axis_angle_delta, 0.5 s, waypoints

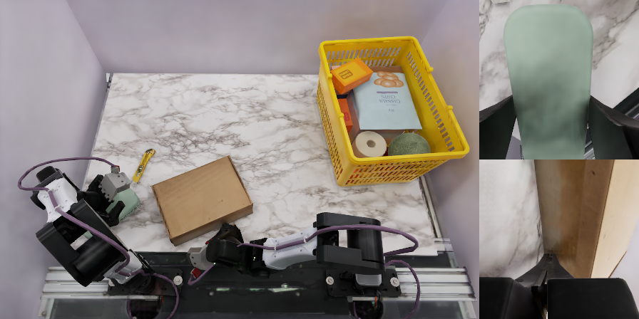R 155 88 24, 58 51 -64, 60 26 75, 0. L 191 424 59, 31 -36 -88, -75 -66 0, 74. Camera -131 38 983, 48 0 -88, 0 -100 0

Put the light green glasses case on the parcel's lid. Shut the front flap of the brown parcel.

right position: 0.3 1.7 1.0; rotation: 0.72 0.02 0.69 2.7
left position: -0.4 -0.3 4.5; rotation: 0.36 0.86 0.35 0.6; gripper: 5.5
